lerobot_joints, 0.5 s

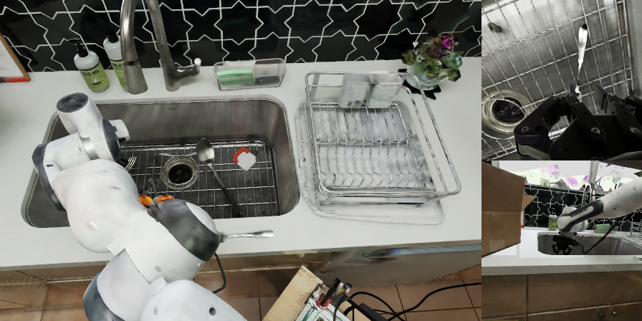R joints 3 61 -20 -63 25 126 46, 782 -117 -134, 9 3 -100, 91 40 9, 35. Camera 154 -13 741, 33 -40 -86, -76 -65 1
{"j1.pos": 3.2, "j2.pos": 61.3, "j3.pos": -20.2, "j4.pos": -62.5, "j5.pos": 24.6, "j6.pos": 125.5, "j7.pos": 45.5, "grip.pos": 40}

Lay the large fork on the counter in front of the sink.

{"j1.pos": 2.6, "j2.pos": 65.6, "j3.pos": -19.5, "j4.pos": -59.8, "j5.pos": 25.5, "j6.pos": 127.4, "j7.pos": 47.1, "grip.pos": 28}
